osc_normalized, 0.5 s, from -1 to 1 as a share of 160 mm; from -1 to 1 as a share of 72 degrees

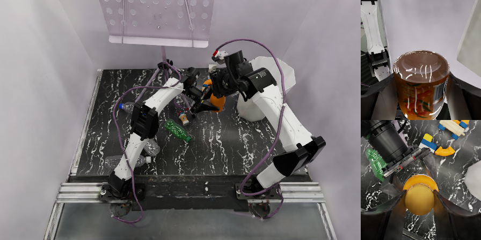R 342 -118 308, 62 31 -72, 44 -90 -1, 38. L 329 -128 230, -47 -83 -31, 88 -48 -6, 62. Camera -182 25 950, 51 2 -86, 0 -100 -2

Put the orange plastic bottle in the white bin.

[-0.016, -0.004, -0.012, -0.002, 0.007, 0.000, 1.00, 0.000, 0.001, 0.018, -0.005, 0.002, -0.005, -1.00]
